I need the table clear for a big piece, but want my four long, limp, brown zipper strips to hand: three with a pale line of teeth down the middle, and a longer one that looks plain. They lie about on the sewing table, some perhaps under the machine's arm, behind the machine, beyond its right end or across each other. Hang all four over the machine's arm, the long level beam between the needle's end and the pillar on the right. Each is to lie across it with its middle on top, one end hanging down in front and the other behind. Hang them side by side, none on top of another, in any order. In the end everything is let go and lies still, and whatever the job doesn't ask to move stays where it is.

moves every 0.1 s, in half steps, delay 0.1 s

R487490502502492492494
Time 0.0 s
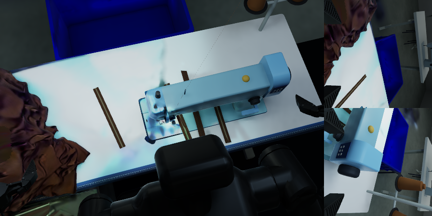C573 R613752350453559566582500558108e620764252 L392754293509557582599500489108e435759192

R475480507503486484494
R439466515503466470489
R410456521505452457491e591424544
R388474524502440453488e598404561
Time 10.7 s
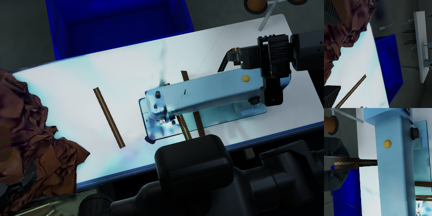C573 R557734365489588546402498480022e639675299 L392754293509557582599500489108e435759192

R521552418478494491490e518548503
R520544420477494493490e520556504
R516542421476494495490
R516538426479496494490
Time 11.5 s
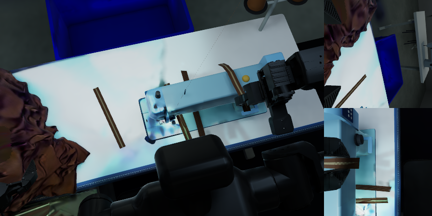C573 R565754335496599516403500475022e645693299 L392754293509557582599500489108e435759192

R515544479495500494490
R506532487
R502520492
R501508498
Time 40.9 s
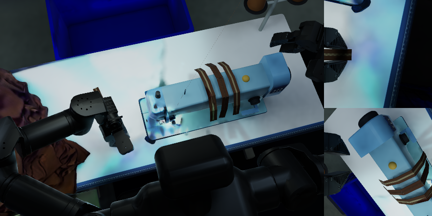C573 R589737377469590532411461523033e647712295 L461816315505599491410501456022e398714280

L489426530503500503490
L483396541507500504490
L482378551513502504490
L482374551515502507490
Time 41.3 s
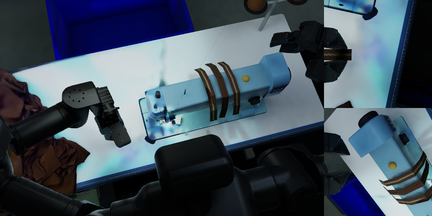C573 R589737377469590532411461523033e647712295 L458801320503600493410500456022e397708278

L488372553518502510490
L492372554522504511490
L513378560526508510490
L531386568528510511490
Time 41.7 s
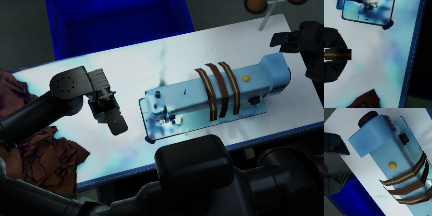C573 R589737377469590532411461523033e647712295 L456776330496600505409499458022e398698278

L564410572526514510490
L585432576524518510490
L602448571523518507490
L608454564524518505490
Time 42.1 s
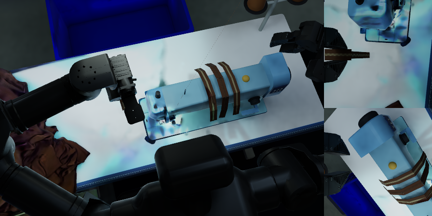C573 R589737377469590532411461523033e647712295 L470760345491597523405499467022e407689287

L615458556522518503490
L618462551521516500490e581464550
L620466545520514498490e583470544
L619470543520512498490
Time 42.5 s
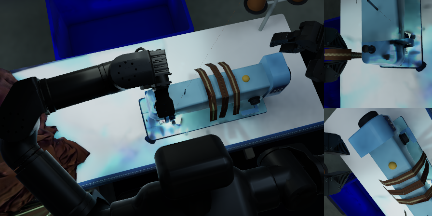C573 R589737377469590532411461523033e647712295 L491753355493593537402502478022e421683298

L621474529514510494490
L621476514509508492490
L594480474498504493490
L569482437488502492490
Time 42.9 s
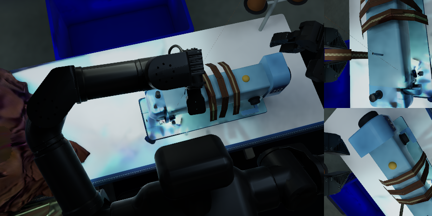C573 R589737377469590532411461523033e647712295 L518748360500589546401507486022e439680306

L546488418481500494490
L534494408476498495490
L526504410472498496490
L522512413470498495490
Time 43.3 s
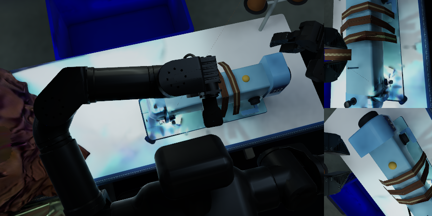C573 R589737377469590532411461523033e647712295 L527746343503595532402509483022e444680308

L520526420468498494490
L519534424468500496490
L514546440475500499490
L510554453482500499490
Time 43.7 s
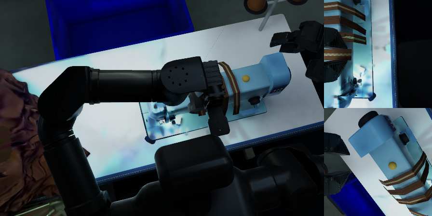C573 R589737377469590532411461523033e647712295 L531752327506599511402508480022e445684310

L506554468488500498490
L504548480
L502532488
L500520492
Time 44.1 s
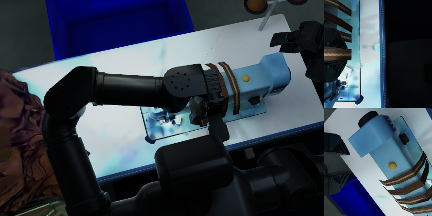C573 R589737377469590532411461523033e647712295 L532761322507600504403508479022e445689312

L501510496
L499504496
hold
hold
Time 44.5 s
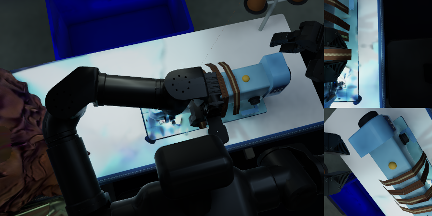C573 R589737377469590532411461523033e647712295 L533763321507600504402507479022e445690312

hold
hold
L500500500500500500514
L500502500500500500513
L500500500500500500511
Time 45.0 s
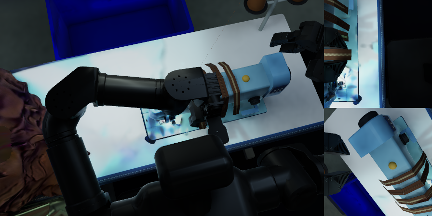C573 R589737377469590532411461523033e647712295 L533763321507600504402507479026e445690312

hold
L499482502498500499500
L498466501496498499500
L481432507488490498500
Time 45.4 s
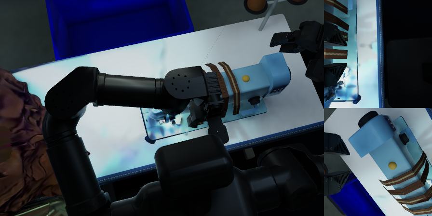C573 R589737377469590532411461523033e647712295 L532762321507600503402507479034e444690312

L464408510482484499500
L432418523478472495500
L406438526472462496500
L387456520473458494500
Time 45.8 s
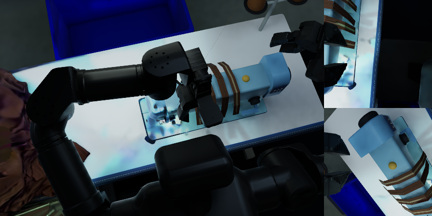C573 R589737377469590532411461523033e647712295 L521746322509599488407504464034e435688307

L384466511478462491500e398490437
L379472499484468491500e400486423
L379474499489470495500
L397480494491476495500
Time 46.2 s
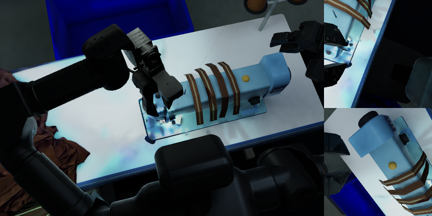C573 R589737377469590532411461523033e647712295 L500740324518596477418502442034e417687297

L416484493495482494500
L444488493497490497500e465492452
L466492494499494498500e483482468
L485496500
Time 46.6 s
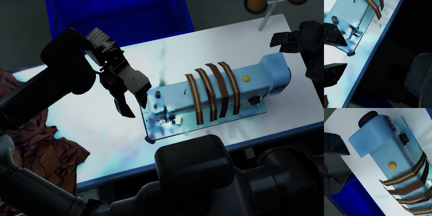C573 R589737377469590532411461523033e647712295 L482737323525594475427501431034e404689284

L494498500
hold
hold
hold
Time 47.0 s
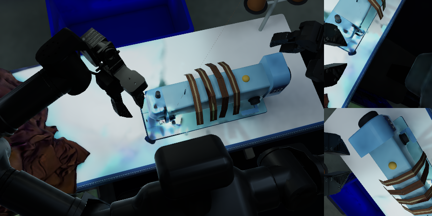C573 R589737377469590532411461523033e647712295 L480736323526594476428502430034e403687282

hold
hold
hold
hold
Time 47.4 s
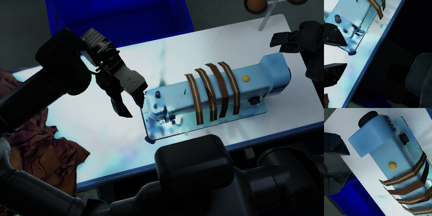C573 R589737377469590532411461523033e647712295 L480736323526594476428502431034e403687282

hold
hold
hold
hold
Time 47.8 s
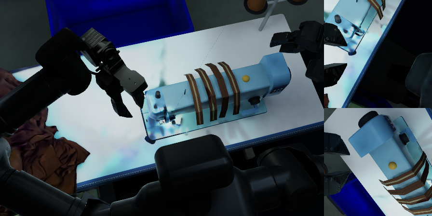C573 R589737377469590532411461523033e647712295 L480736323526594476428502431034e403687282

hold
hold
hold
hold
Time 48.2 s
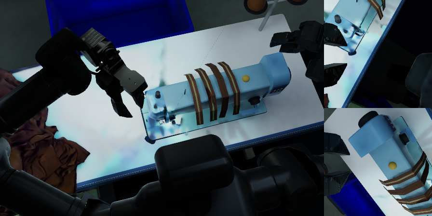C573 R589737377469590532411461523033e647712295 L480736323526594476428502431034e403687282

done
